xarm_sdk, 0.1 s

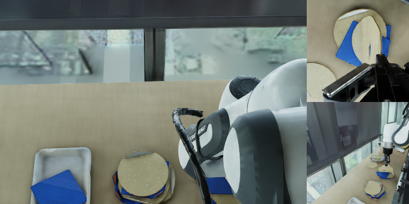R 491 16 126, 0 0 -100, -46 89 0, 3. Camera -10 190 1211, 53 0 -85, -1 -100 0
arm.set_servo_cartesian([490.8, 15.8, 126.4, 179.9, 0.1, -152.9])
arm.set_gripper_position(31)

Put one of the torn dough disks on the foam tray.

arm.set_servo_cartesian([491.4, 14.6, 135.1, 180.0, 0.2, -152.9])
arm.set_gripper_position(29)
